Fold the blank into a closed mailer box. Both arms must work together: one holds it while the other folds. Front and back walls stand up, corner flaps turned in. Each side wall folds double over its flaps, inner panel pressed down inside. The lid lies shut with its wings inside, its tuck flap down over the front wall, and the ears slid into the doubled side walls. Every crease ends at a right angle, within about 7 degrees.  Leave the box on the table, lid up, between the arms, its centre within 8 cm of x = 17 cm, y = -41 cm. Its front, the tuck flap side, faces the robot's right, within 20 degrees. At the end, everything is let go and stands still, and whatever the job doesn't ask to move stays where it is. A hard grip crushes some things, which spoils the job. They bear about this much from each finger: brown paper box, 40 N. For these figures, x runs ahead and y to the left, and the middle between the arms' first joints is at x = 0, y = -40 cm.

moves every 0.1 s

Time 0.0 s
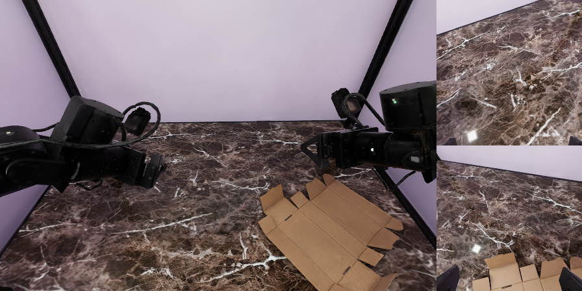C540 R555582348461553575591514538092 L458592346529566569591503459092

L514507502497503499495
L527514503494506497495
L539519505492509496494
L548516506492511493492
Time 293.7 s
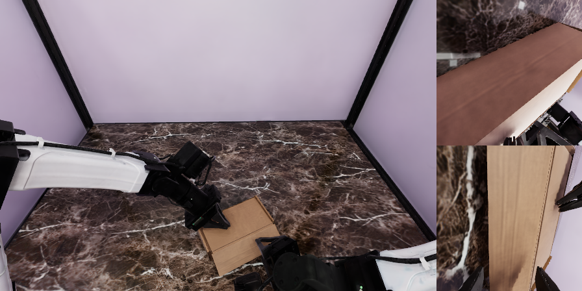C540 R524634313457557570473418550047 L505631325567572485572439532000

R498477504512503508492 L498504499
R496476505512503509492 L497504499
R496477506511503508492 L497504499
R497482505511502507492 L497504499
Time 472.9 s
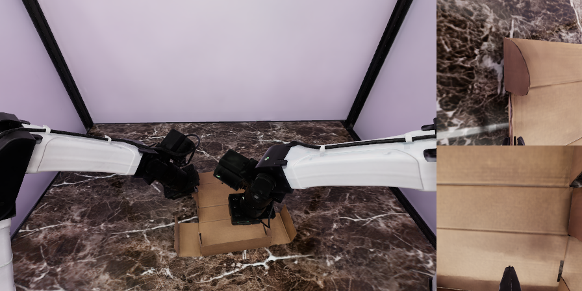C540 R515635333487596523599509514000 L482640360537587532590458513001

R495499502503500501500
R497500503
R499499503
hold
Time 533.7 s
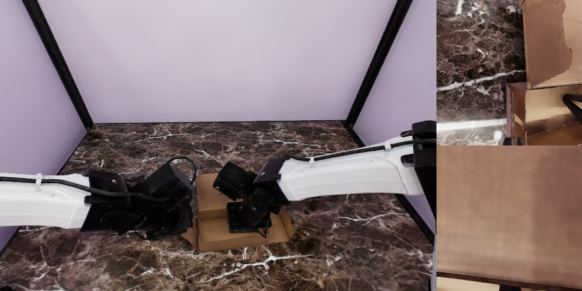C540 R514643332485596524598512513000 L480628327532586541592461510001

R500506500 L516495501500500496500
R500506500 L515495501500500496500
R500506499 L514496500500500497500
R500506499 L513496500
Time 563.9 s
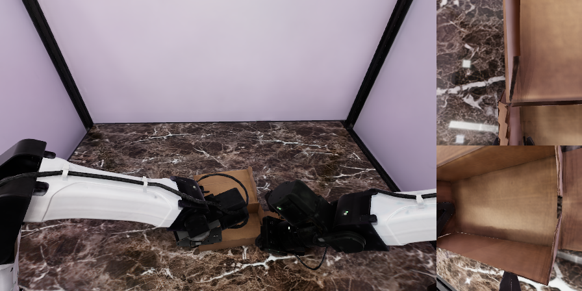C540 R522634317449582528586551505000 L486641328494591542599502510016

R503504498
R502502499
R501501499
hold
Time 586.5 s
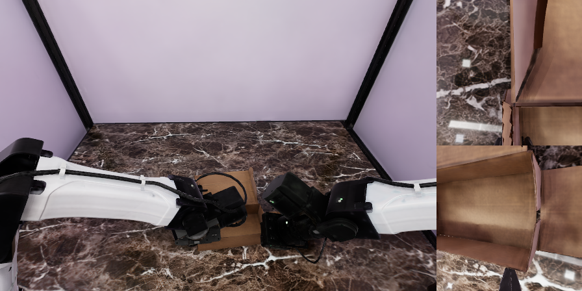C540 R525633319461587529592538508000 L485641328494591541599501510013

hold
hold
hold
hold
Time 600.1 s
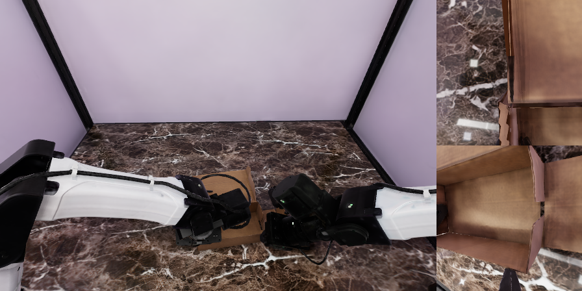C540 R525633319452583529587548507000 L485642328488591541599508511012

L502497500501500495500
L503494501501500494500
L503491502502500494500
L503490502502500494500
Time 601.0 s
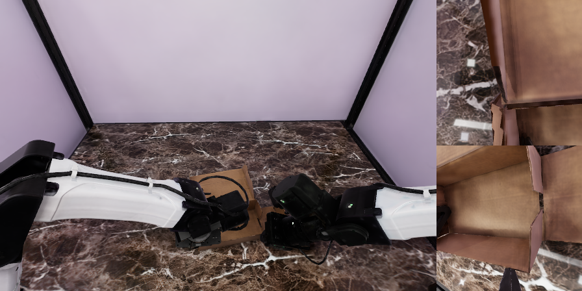C540 R525633319452583529588548507000 L485643328491591541599505511014

L503491501501500496500
L503491502501500497500
L501491502
L501493502
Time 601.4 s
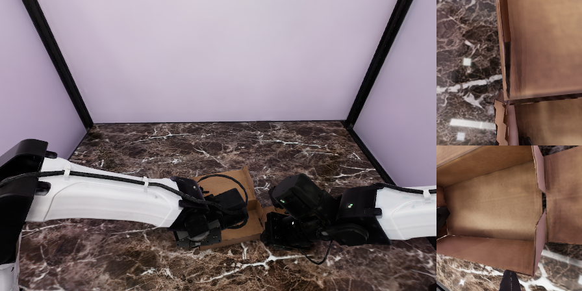C540 R525633319452583529588548507000 L486642327494591540599502510014

L500496502
L500498502
L499498502
L500498502
L500498502
L500498502
L500498502
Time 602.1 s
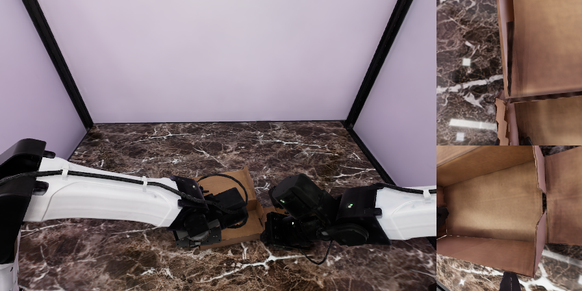C540 R525633319452583529587548507000 L486641327494591540599502510014

L500498501
L500498502
hold
hold
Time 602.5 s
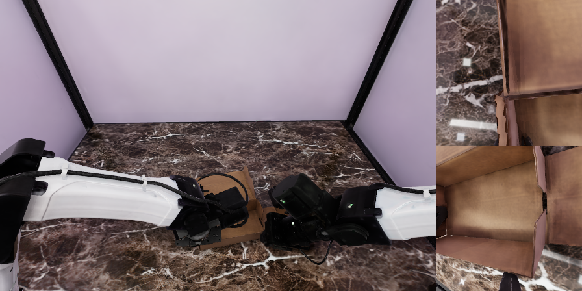C540 R525633319452583528587548507000 L486641327494591541599502510014

hold
hold
hold
hold
R501500498500495500500 L500501500500499500505
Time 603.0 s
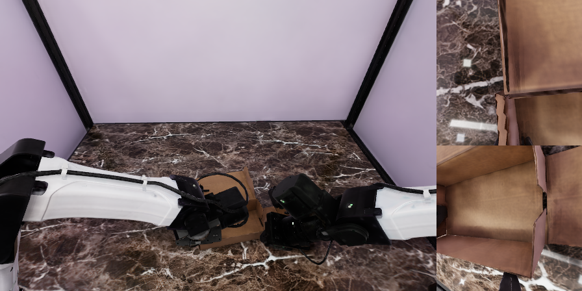C540 R525633319452583528587548507000 L486641328494591541599502510015

R501500497500490500500 L500501500500498500505
R501499496500491500500 L499501500500497500506
R501498494501492499500 L498502499500496500500
R500495494501494498500 L498502499500495500500
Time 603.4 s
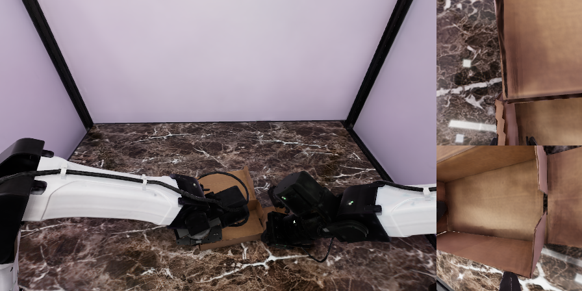C540 R526633319451583525587548511000 L486640328494591542599502511021

R501492495501496498500 L498502499500494500500
R500492498502497498500 L498503499499495500500
R499488501502497499500 L498504498499496501500
R496485504503497499500 L497505498499496501500
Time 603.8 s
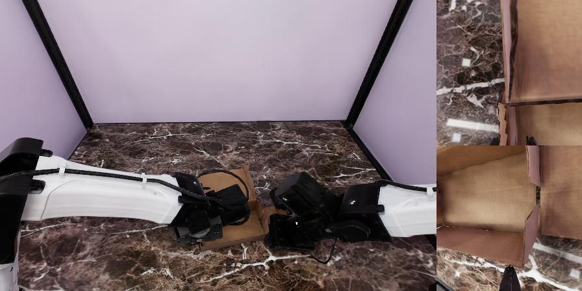C540 R527634317454585523589545511000 L486639328493591542599501514021

R495484505503497500500 L497506498499497501500
R495484506503497499500 L498506498499497501505
R497487507503498499500 L498505498499499501505
R497489506503498499500 L498505498
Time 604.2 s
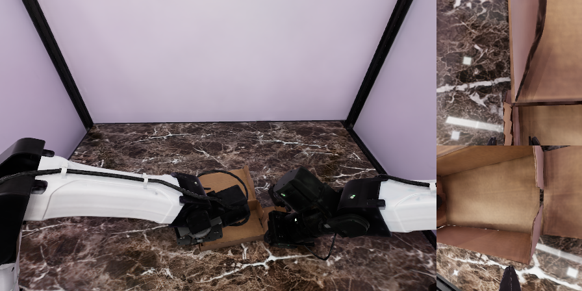C540 R527632318454586523589544512000 L486640328492591541599501517025

R497491506503498499500 L499503499
R497493505503498500500
R496492505504498500500
R496492506504498500500
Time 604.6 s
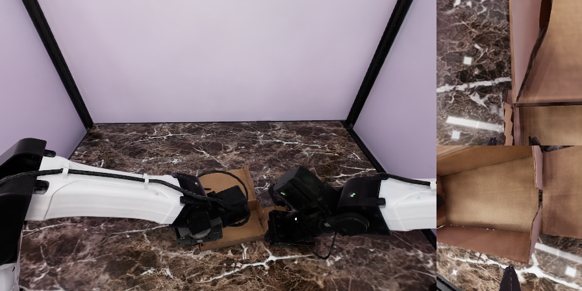C540 R527631318455586523589543513000 L486640328492591541599501517025

R496492506504499501500
R496493505503499501500
R497496504
R498497503
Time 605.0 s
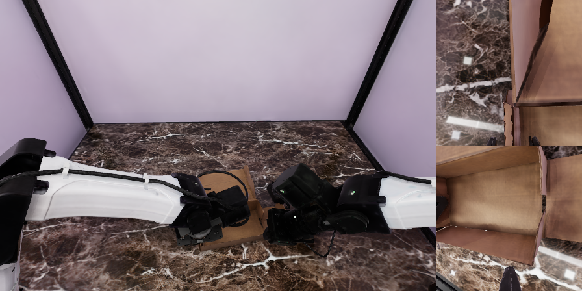C540 R526630319454586524589543515000 L486640328492591541599501517025

R499498502
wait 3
R499503500
R499506499
R499508500
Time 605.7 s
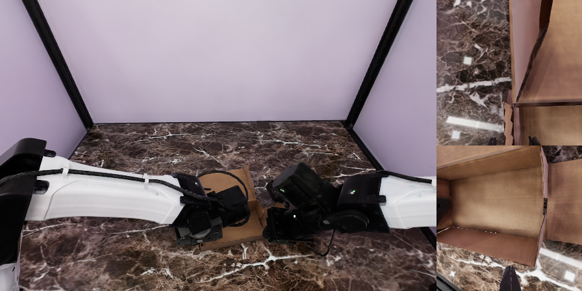C540 R526629319454585525589544515000 L486640328492591541599501517025

R499510499
R501512499
R502515498
R503516498498501498500
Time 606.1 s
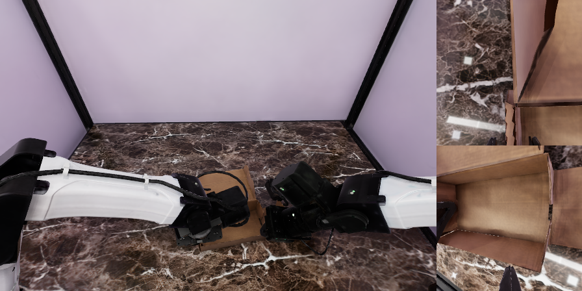C540 R525629320452584526588545516000 L485640328491591541599502517025

R504517498498501497500
R505516499498501497500
R505515499498500497500
R505514500498500497500
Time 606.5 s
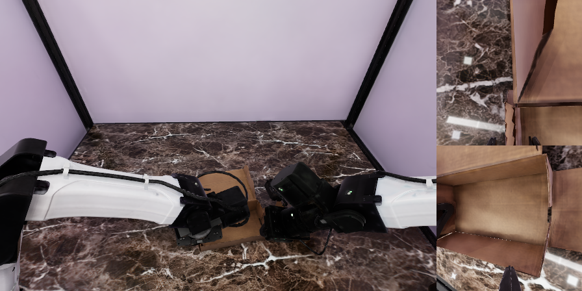C540 R525630321453584526588545515000 L485640328492591541599501517025

R504514500498500498500
R503513500
R502512500
R502512500
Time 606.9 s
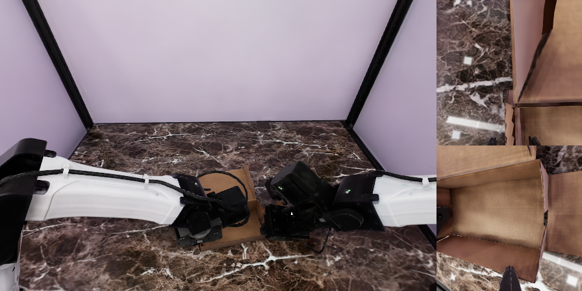C540 R525630322453584527588544515000 L485640328492591541599501517025

R501512499
R501511499
R500510498
R500509498
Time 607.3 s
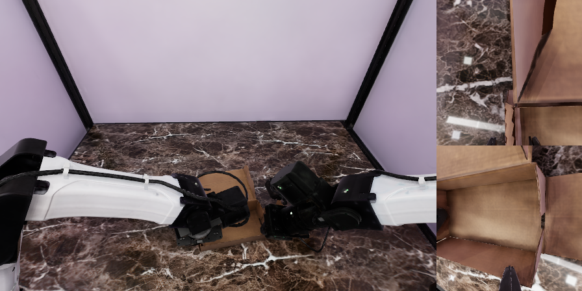C540 R526631323454585527589544514000 L485640328492591541599501517025

R500508497
R499508497
R499508496
R499508496
R500507496
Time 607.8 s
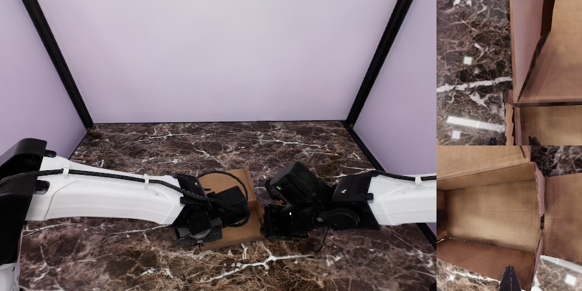C540 R525632323454585527589543514000 L486640328492591541599501517025

R500505497
R501504497
R501504498
R502504498
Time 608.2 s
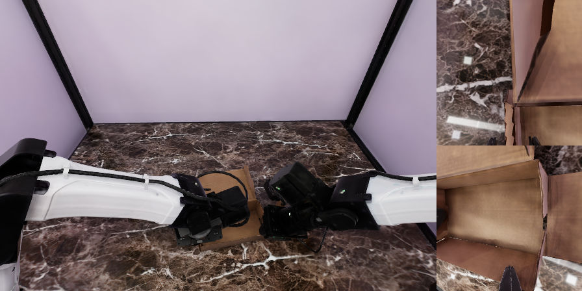C540 R525632323454585526589544515000 L486640328492591541599501517025

R503503498
R503503498
R503503498
R503502498
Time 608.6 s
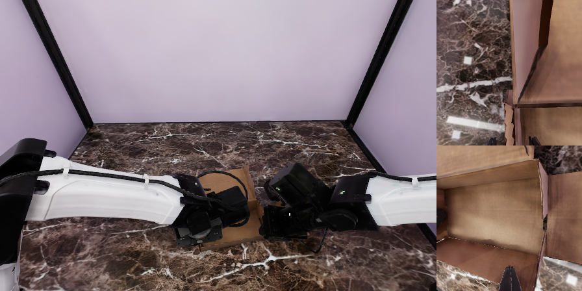C540 R525633323453585526588544515000 L486640328492591541599501517025

R503502498
R502502498
R502501498
R502501499
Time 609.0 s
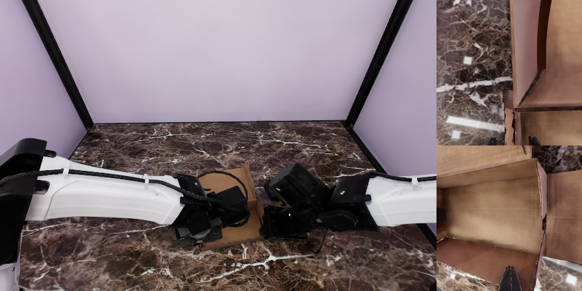C540 R525633323454585526589544515000 L486640328492591541599501517025

R502501499
R502501499
R502501499
hold
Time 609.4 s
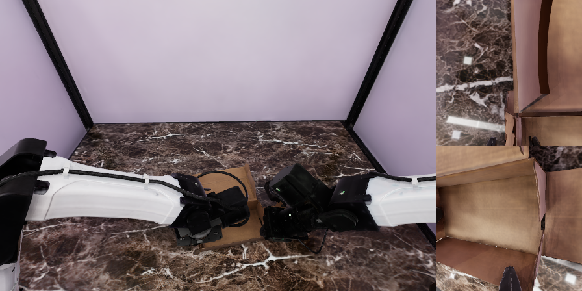C540 R525633323454585525589544514000 L486640328492591541599501517025

hold
hold
hold
hold
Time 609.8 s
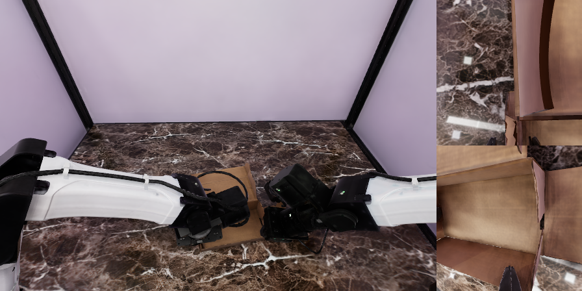C540 R526633322455585525589543514000 L486640328492591541599501517025

hold
R500499501
R499498501
R499497501
R499496501
R499495502 L500497500
R498493502 L500494500
R497490502500500502500 L500486500
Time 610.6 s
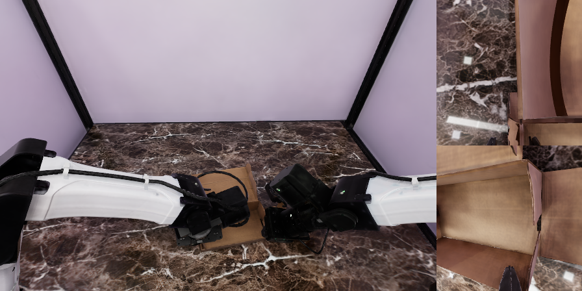C540 R527634322456586525590542514000 L485640328492591541599502517025

R496487502499499503500 L500479500498500500500
R496483501498499505500 L501470500498500499500
R495479499498498507500 L503461501498500496500
R494477495497497510500 L505459502497500493500
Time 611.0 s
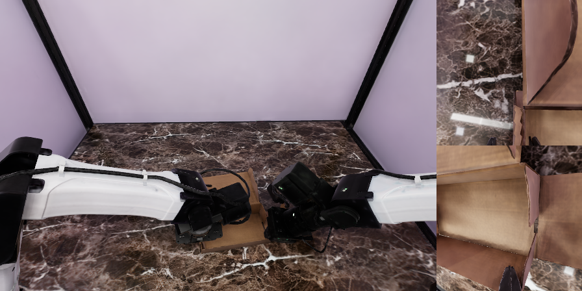C540 R528634321455587521589543512000 L485637327491592539599503516025

R493478490496496512500 L506459503496500491500
R494484488496497512500 L514464512495500488495
R495492487497497511500 L521471518494500487495
R494495491498498509500 L520478517495500489492
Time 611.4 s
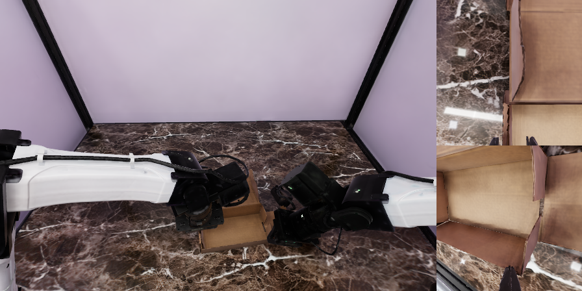C540 R529632317449585515586549513000 L489629330499594534598495517020

R491493497500499509500 L521486512496501491492
R490492501501500508500 L520497506496502494492
R491494501501501508500 L520502503496502496493
R491492503502501507500 L520501505496501496495
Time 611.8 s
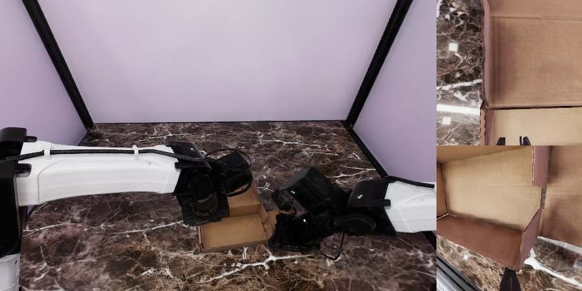C540 R529634315447584512585551513000 L493630331503595530598491516009

R490490505502501508500 L516496505498500495500
R489487506503501508500 L513495505499500496495
R489487506503502507500 L510497505499500497495
R490487506503502507500 L511499506499500497500
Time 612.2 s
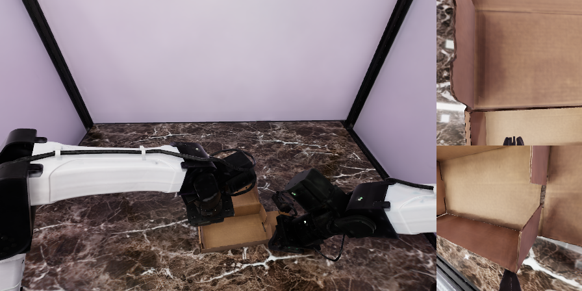C540 R529634315446583512584552513000 L496631332505596528598490516000

R490486506503502507500 L512501506499500497500
R491488506502501506500 L512501506499500497500
R493492503501501504500 L511498507500499497500
R496496501 L510494507501499496500
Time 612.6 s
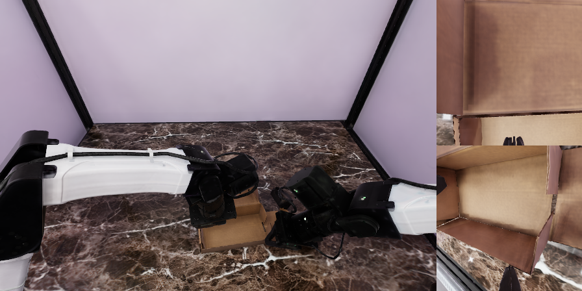C540 R527631316442580515582556513000 L497633331504596526598492516000

R498498501 L509492507501499496500
L508492507501499496500
L508492507501499496500
L508492507501499496500
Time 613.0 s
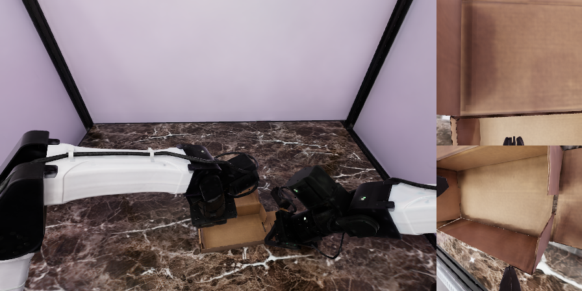C540 R527631316442580515581557512000 L497633332505596526598491516000

L507493506501499497500
L505496504
L502499501
hold
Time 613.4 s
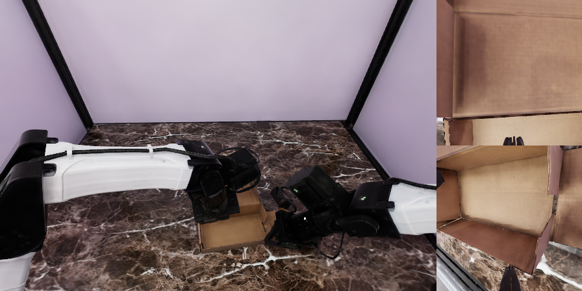C540 R527631316442580515581557512000 L499631333507596527598488516000

hold
hold
hold
hold
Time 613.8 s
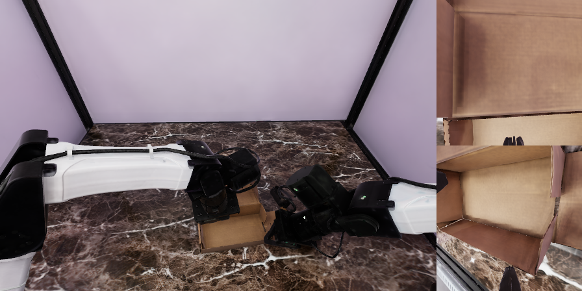C540 R527631316442580515581557513000 L499631333507596527598488516000

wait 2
R502501496500502500500 L502509496500502501500
R503501493500504501500 L505516492499504503500
R504503491500504501500 L507525491499504503500
R505506490500503501500 L507531491500503503500
R505511492 L507528491500503501500
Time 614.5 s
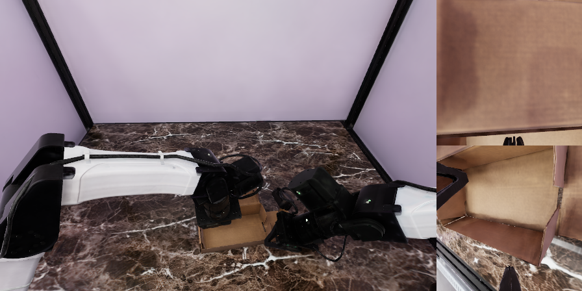C540 R527630314440579515580559510000 L500637333505596526598490516000

R505514495 L505524492
R503513497 L502519494
R503512499 L501516495
R502510499 L500514495
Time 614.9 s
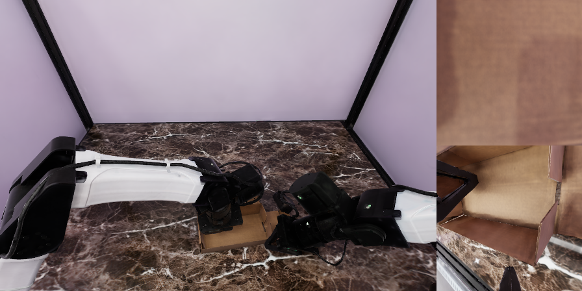C540 R527631314440578515580560510000 L501642332506596526598490515000

R503510499 L500513495
R504510498 L499513494
R505511498 L498513494
R505511498 L498513493
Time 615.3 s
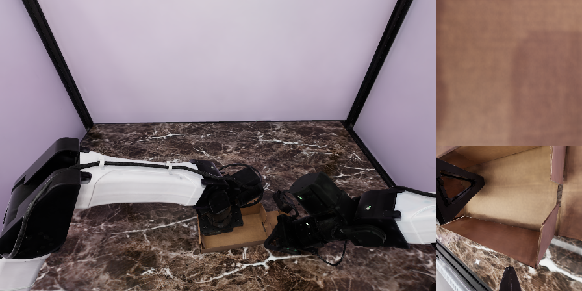C540 R527632314440578516580560510000 L501643332507596527598489515000

R505510498 L498512494
R502506501 L498511494
R500503503 L498511494
R499500505 L497511494
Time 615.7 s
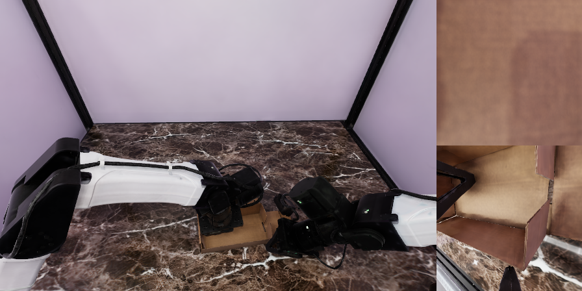C540 R528634313441579516581558509000 L502644332507596527598489515000

R499499506 L497511494
R499498507 L497511493
R498497508 L497511494
R497496509 L497511494
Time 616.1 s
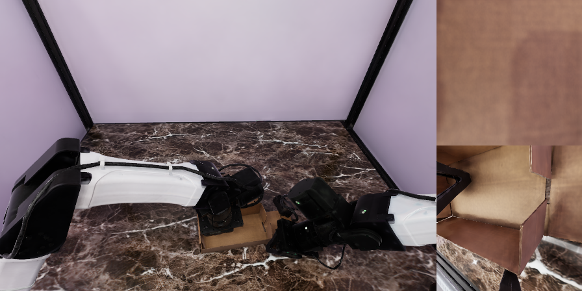C540 R528636313442580516582557508000 L502644332507596527598489515000

R497494511 L497511494
R496493511 L497511494
R494491512502499502500 L497511494
R493490511503498502500 L497511493
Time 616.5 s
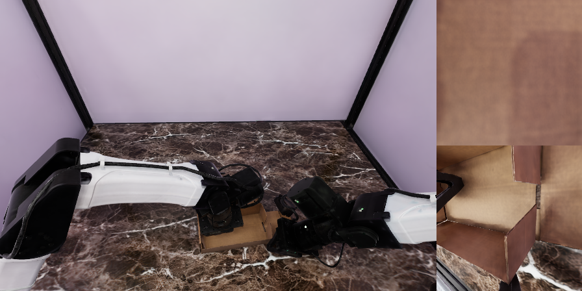C540 R529637315443581516582556507000 L502644332507596527598489515000

R493489512503498503500 L497511494
R494490511503498503500 L497511494
R494490511502498503500 L497511494
R493490510502498503500 L497511494
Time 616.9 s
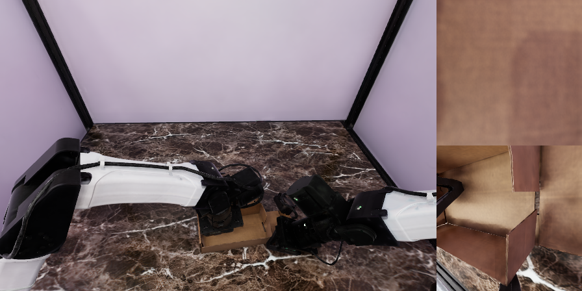C540 R529637316444581516583556507000 L502644332507596527598489515000

R492489510502498503500 L497511494
R493489509502498503500 L497511494
R493489508502498503500 L497511494
R493489508502498503500 L497511494
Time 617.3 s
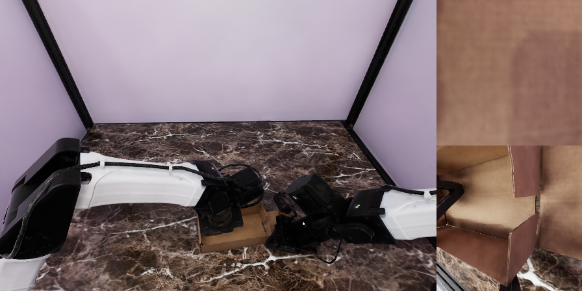C540 R529637317444581517583556507000 L502644332507596527598489515000

R493489507502498503500 L497511494
R493489507502498503500 L497511494
R495491506502498502500 L497511494
R497495503 L497511494
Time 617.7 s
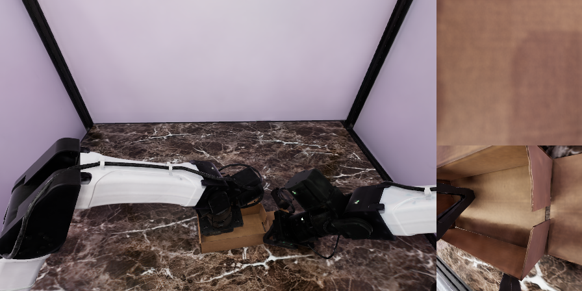C540 R527634319441579517581558509000 L502644332507596527598489515000

L497511494
L497511493
L497511493
R501501499 L497511494
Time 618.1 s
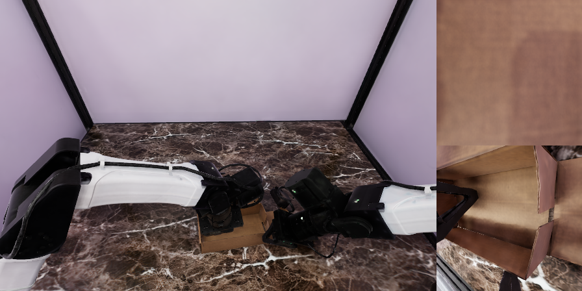C540 R526634319441579517581558510000 L502644332507596527598489515000

R501501499 L497511494
R502501499 L497511494
R502501499 L497511494
R501502499 L497511494
L497511493
L497511494
R501501499 L498510495
L498509496
R501500498 L498508496
R501500498 L499507497
R501500497 L499506498
R501500497 L500505498
R502500496 L500505498
R502499495 L500505498
R502497493 L500505498
R503496491 L500505498
R505488490 L500505498
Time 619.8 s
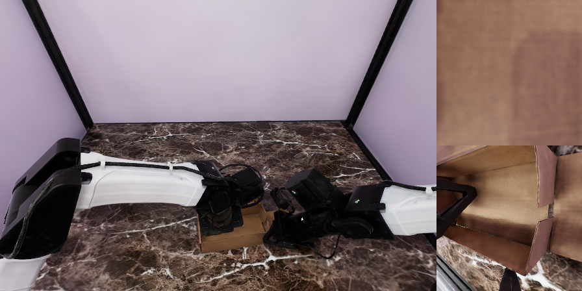C540 R527634318441579516581558510000 L502644332506596527598489515000

R508481492502502499500 L500505498
R518475501504503494514 L500505498
R525471510506504489510 L500504498
R530474523508505485521 L499504498
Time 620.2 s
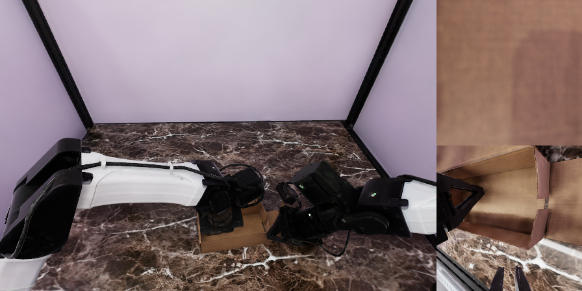C540 R530626318445581520583554511014 L502644332506596527598490514000

R533481528509504483512 L500504498
R534492527508503482509 L500504498
R530498523506502483513 L500504498
R524502520505500484513 L499504498
